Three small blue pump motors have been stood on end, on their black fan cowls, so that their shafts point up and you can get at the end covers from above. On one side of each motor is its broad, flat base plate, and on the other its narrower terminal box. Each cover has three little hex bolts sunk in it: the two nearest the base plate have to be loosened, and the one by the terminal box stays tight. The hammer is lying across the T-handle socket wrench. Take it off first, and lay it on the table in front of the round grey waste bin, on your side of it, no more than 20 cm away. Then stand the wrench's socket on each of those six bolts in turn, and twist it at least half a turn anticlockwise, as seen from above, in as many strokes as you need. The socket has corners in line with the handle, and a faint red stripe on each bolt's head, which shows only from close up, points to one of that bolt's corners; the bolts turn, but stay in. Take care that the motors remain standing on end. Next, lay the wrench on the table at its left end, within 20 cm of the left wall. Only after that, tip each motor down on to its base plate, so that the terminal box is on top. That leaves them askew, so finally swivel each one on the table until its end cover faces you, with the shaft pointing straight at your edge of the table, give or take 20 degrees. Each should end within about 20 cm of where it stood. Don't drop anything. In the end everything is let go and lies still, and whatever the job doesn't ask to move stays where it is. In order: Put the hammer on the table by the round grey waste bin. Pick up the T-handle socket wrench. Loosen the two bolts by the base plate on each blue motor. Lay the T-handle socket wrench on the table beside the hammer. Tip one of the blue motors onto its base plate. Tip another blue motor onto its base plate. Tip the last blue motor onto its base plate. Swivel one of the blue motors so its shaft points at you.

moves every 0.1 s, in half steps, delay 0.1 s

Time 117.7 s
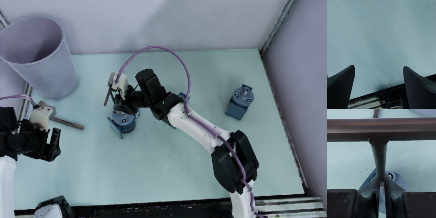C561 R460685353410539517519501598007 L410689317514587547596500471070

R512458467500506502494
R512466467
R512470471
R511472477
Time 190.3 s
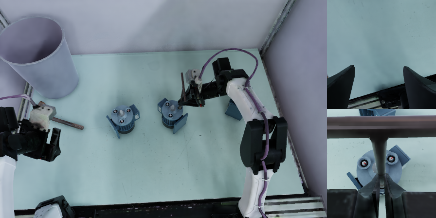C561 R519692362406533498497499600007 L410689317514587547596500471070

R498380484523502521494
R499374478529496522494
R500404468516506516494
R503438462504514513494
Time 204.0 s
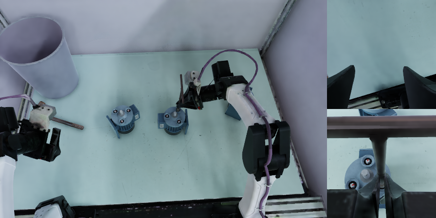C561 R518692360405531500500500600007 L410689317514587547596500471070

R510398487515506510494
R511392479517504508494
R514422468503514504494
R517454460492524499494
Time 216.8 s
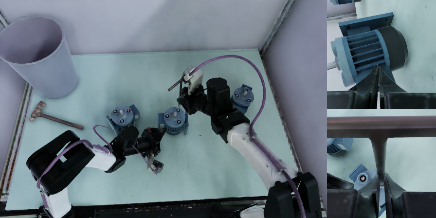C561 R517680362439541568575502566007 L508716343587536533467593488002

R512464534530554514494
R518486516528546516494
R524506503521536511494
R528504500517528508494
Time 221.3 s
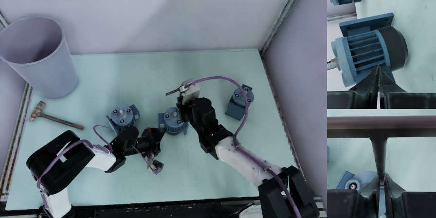C561 R519692363459536584590500544007 L508716343587536533467593488002

R500530502492500497494
R500532500493500495494
R502530500493500495494
R502534500491500495494
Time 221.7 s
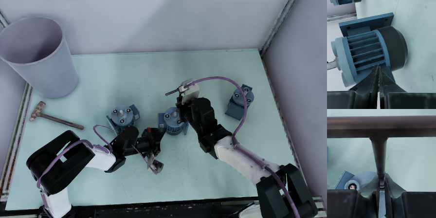C561 R519693363459537584590500544007 L508716343587536533467593488002

R502536500491500495494
R500500500500500500494
R500500500
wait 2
R505524491493500495494
R508544483485500492494
R507544479485490490494
R504542472485480490493
R500540470485466490494
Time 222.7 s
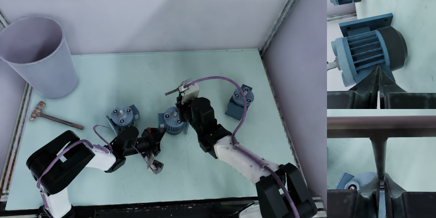C561 R519693363459536584590499545007 L508716343587536533467593488002

R491540464483454494494
R491536464482446496494
R493534465484442496494
R490528466486440498494
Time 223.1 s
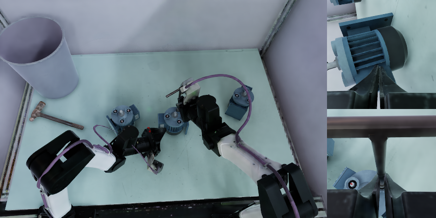C561 R518693363445537575580500560007 L508716343587536533467593488002

R490522468488438498494
R490516470492438501494
R490512470494438501494
R492506469496438503494
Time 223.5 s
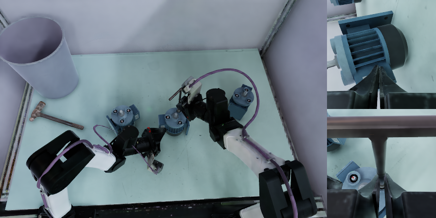C561 R518693362428537559564500577007 L508716343587536533467593488002

R492502469496438503494
R494502467493438505493
R495502465493438507494
R497502461491440509494
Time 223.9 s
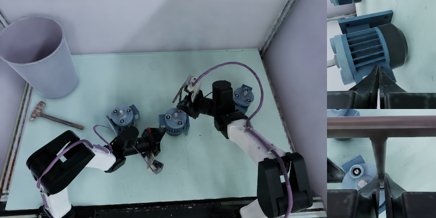C561 R518693361416537540544501590007 L508716343587536533467593488002

R498500457491440509494
R499498460491444511494
R503494464491448511494
R504492470491458511494
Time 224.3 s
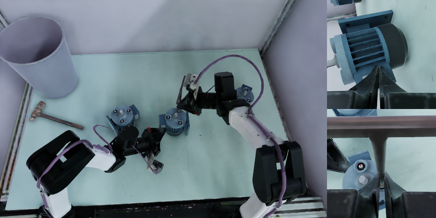C561 R518693360409537520523502597007 L508716343587536533467593488002

R503488478492466511494
R502486482494476511494
R504484488494484511494
R501480492498498512494
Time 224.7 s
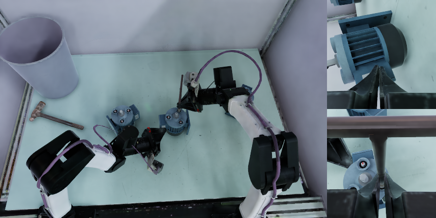C561 R518693361408537510512502599007 L508716342588536533467593488002

R501476496502512512494
R501450492510512513494
R504426484517508512494
R503404478521502511494
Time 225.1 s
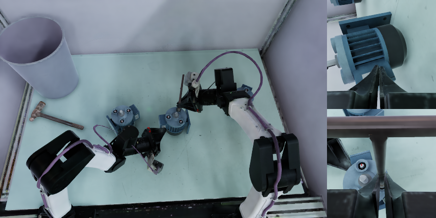C561 R518689361407533516517499599007 L508716342588536533467593488002

R505402474523500509494
R507438461508510503494
R508474455492518499494
R507506450480524497494
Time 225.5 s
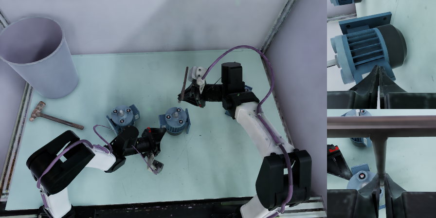C561 R519676359407529523521488597007 L508716342588536533467593488002

R507516465480520497494
R502518470482518498494
R503514476486516498494
R506514472486516496494
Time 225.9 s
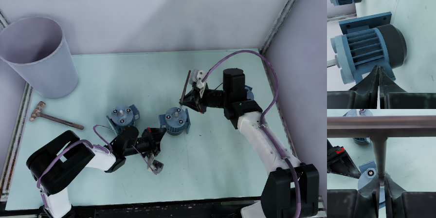C561 R519677355410532530530495595007 L508716342588536533467593488002

R504510468486516496494
R504508468488516496494
R504510470488516496493
R503512476490510499494
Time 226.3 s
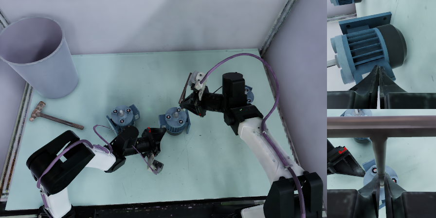C561 R519677352413535535537498593007 L508716342588536533467593488002

R504512484492506499494
R504514488494504499494
R504514486
R502514486
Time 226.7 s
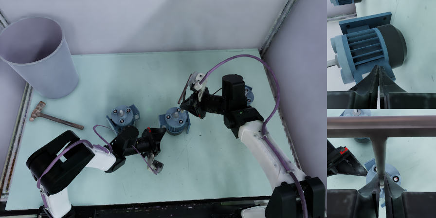C561 R520677352415536537540500592007 L508716342588536533467593488002

R502510488
R499502492
R499496496
R499498496
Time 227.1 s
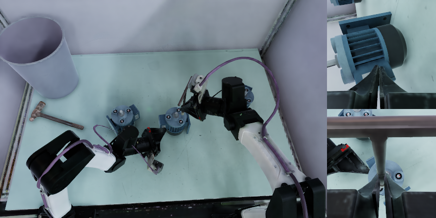C561 R520678350415537537540501592007 L508716342587536533467593488002

hold
hold
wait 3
R503496508500512500494
R508490515498524500494
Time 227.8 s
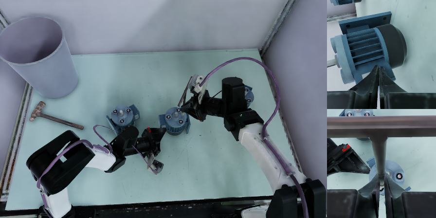C561 R520678350415537537541501591007 L508716343587536533467593488002

R512484520500534500494
R515474526502542500494
R515472526504548501494
R515476524504554501494
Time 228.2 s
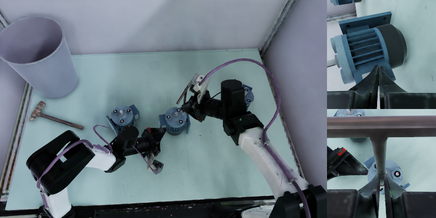C561 R521677351422538550554501584007 L508716343587536533467593488002

R516486520502556500494
R517492520502560502494
R521494523504562503494
R523494523504564503494
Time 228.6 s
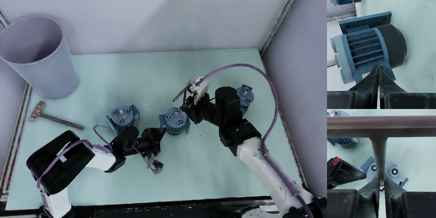C561 R520676351435539565571501570007 L508716343587536533467593488002

R525492523506564501494
R525488523506564501494
R527486524508564501494
R527488522508564503494
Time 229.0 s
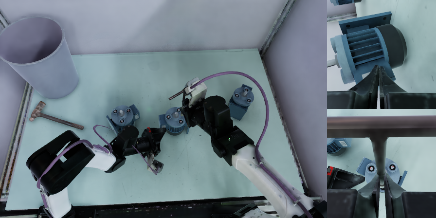C561 R520677350453540579586500551007 L508716343587536533467593488002

R528488520508564503494
R528488518508566503494
R524488519509564505494
R521490523509564505494
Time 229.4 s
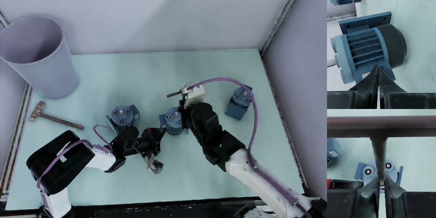C561 R521677350473538588596500530007 L508716343587536533467593488002

R512490528513560512494
R504482533518556516494
R505486525522546519494
R510494515521540521494
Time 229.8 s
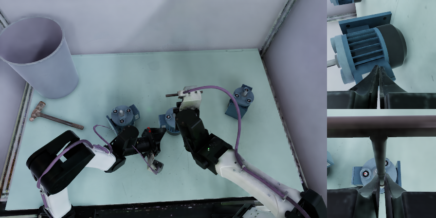C561 R520680350491536593600502509007 L508716343587536533467593488002

R517510508516530514494
R522534503507524505494
R520532505502518498494
R513526508501514496494
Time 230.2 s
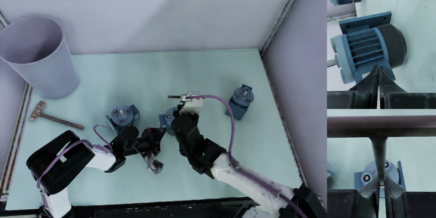C561 R521683350497531595600507501007 L508716343587536533467593488002

R511526509499512494494
R509530507497510492494
R511530508497510492494
R511530508497510492494
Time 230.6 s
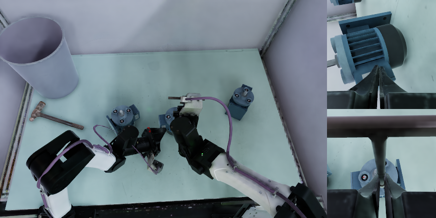C561 R521685350498532595600506500007 L508716343587536533467593488002

R511530508497510492494
R511532508495510489494
R511532506495508489494
R511526506497508492494
